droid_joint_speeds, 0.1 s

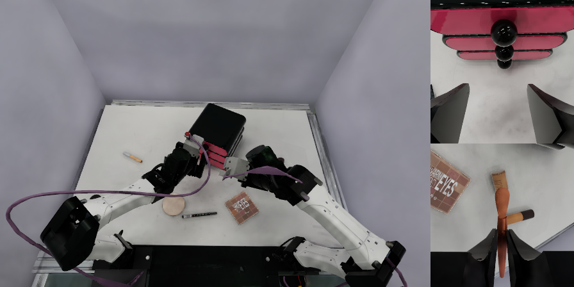R joints 43 68 72 -60 9 -40, 233 -157 236, 52 27 -81, 85 -25 46, 9. L joints -42 83 47 7 -13 -7, 337 58 155, 80 -39 -46, -44 -90 -1, 70. Camera -99 0 938, 55 -2 -84, 0 -100 3

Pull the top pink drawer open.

[0.00, 0.00, 0.00, 0.00, 0.00, 0.00, 1.00, -0.01, 0.00, -0.01, 0.02, -0.02, -0.01, 0.21]
